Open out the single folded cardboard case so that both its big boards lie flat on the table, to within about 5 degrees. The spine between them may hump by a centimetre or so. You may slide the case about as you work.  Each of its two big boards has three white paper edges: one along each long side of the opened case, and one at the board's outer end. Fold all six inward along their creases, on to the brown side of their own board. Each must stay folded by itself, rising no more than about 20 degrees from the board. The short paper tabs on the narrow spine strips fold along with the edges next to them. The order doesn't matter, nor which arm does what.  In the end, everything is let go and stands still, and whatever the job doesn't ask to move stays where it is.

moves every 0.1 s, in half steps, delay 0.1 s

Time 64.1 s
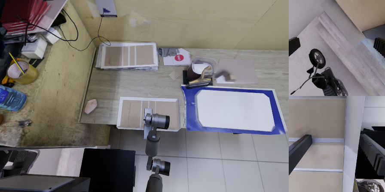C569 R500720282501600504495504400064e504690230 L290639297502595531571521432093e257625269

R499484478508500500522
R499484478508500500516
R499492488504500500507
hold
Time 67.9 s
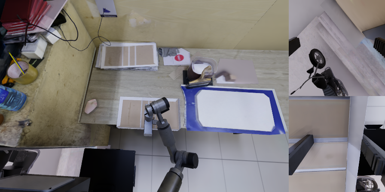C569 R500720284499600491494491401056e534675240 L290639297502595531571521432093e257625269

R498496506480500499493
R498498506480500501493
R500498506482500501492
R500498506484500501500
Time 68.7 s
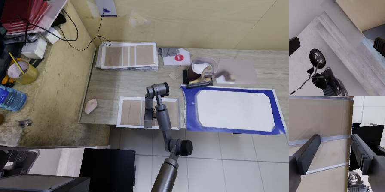C569 R500718286498595467494467406038e528669253 L290639297502595531571521432093e257625269

R496510508514498499489
R498508508526498499492
R498508504528500498495
R500504502524500499500
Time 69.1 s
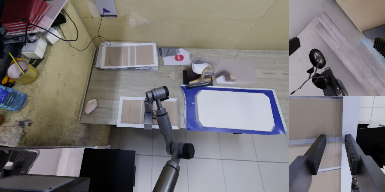C569 R500720287499598480494480402023e531671248 L290639297502595531571521432093e257625269

R500506500522500499500
R502506500522500499500
R500492500512500499500
R502478500e494500504
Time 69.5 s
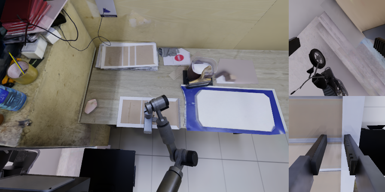C569 R500720287500600495495495400022e534675242 L290639297502595531571521432093e257625269

R500484500
hold
hold
hold
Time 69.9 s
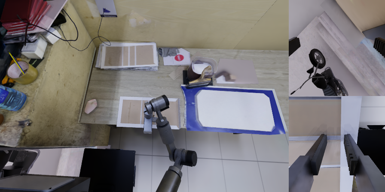C569 R500718287500600495494495400022e533675242 L290639297502595531571521432093e257625269

hold
R504496502500494500505
R508492504500488500505
R514482505500478500517
R522476507500468500515
R539476514500454498518
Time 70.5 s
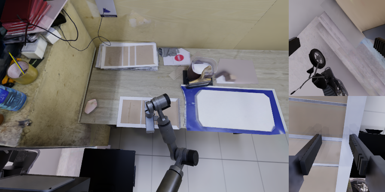C569 R502715288500600496508496400038e535672243 L290639297502595531571521432093e257625269

R551478517498444498512
R561484521498440498509
R567490522500438498500
R569494524500440498500
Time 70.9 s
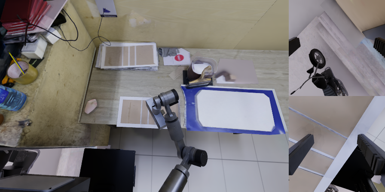C569 R511712291503600495544494410055e542666245 L290639297502595531571521432093e257625269

R571496524498440498500
R571498524498438498500e524482491
R574500526500438498500e519488489
R574504526500440498500
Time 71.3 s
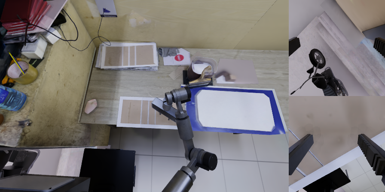C569 R528711297507600496584492447057e550660243 L290639297502595531571521432093e257625269

R577506524498440498500
R571506522500452498500
R561508521500462498500
R543508516500474500500e496506498
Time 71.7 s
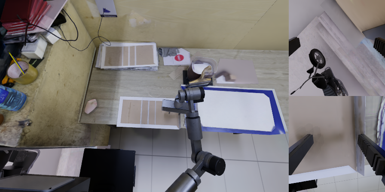C569 R544713302509600499598491485057e555656240 L290639297502595531571521432093e257625269

R527506510500488500500e488514501
R510506503
hold
hold
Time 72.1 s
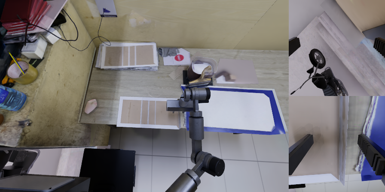C569 R549714304509600499599491494057e554657240 L290639297502595531571521432093e257625269

hold
R500512498
R500524498
R500526498
R500516498
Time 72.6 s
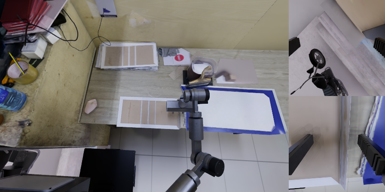C569 R549716304509600499599491494057e554658239 L290639297502595531571521432093e257625269

R500510500e486516503
R500510500e484518503
R496512498498500498500
R496510500
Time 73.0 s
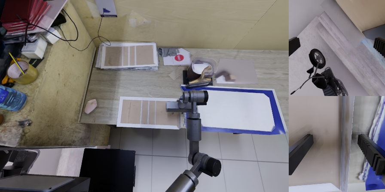C569 R549719304509600500599491494057e552661239 L290639297502595531571521432093e257625269

R494504500500498492491
R492500498499500484491
R492498500499500480491
R494496502499500478494
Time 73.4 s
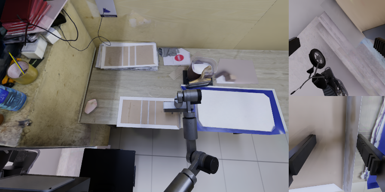C569 R548719304517598499598483495048e550662240 L290639297502595531571521432093e257625269

R494496500499500478493e471516516
R494498500499500480495e469518514
R492502500499500482490
R492502500499500484492
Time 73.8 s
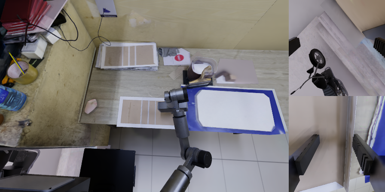C569 R547718304531595498595469495040e545664244 L290639297502595531571521432093e257625269

R492502500500500492488
R490504501500500500491
R492506498501500514489
R494508498501500526492e507508482
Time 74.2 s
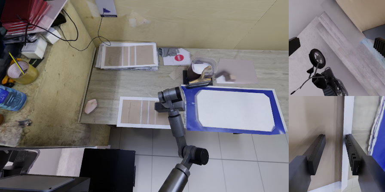C569 R545719304537593498593463495025e543665245 L290639297502595531571521432093e257625269

R496506500502500530500e509508481
R498506500502502530500
R498506498502500530500
R500504498502500528500
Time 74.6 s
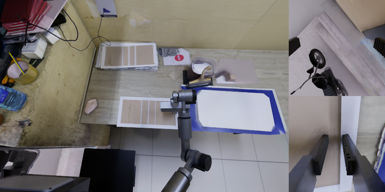C569 R544720304514599499599485495018e546666241 L290639297502595531571521432093e257625269

R502490498501502516500
R502478498
R500484500
R498496502
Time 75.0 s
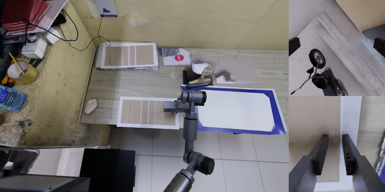C569 R544719304505600499600495495018e548665240 L290639297502595531571521432093e257625269

R500500500
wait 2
R498490500
R500478500
R500460498500500500516
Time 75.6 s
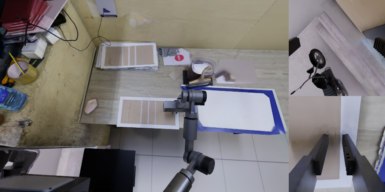C569 R544718304505600499600495495018e548664240 L290639297502595531571521432093e257625269

R500444496500500500516
R499438484506500500520
R498438470512500499513
R499440452516498499518
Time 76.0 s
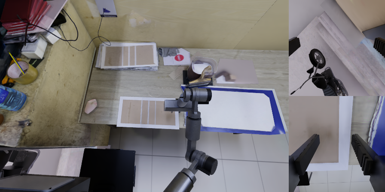C569 R543705302505600503600495495043e550661240 L290639297502595531571521432093e257625269

R499442442520498499513
R499454448518500499513e519510451
R499462456514500499508e514508459
R498476468510500499506
